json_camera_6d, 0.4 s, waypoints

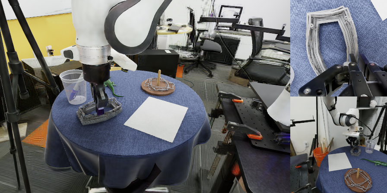R -148 44 556, -6 85 52, 45 49 -75, 13. Camera 378, 6 -85 -52
{"arm": {"position": [-0.148, 0.044, 0.556], "rotation": [0.889, -0.187, 0.419, 0.454, 0.485, -0.747], "gripper": 0.013}}

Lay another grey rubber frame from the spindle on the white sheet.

{"arm": {"position": [-0.138, 0.015, 0.545], "rotation": [0.893, -0.181, 0.412, 0.446, 0.483, -0.754], "gripper": 0.014}}
